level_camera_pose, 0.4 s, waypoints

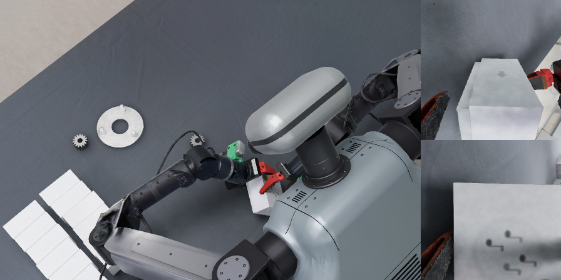R 167 1327 471, -63 60 -48, -63 -77 -13, 88. L 129 1315 505, 65 75 11, 74 -66 14, 91. Camera 1390, 0 90 43, 100 0 0
R542832368437560452437423487088 L532829376565575511574434514091

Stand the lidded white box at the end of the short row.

R542832368437560452437423487046 L532829376565575511574434514017
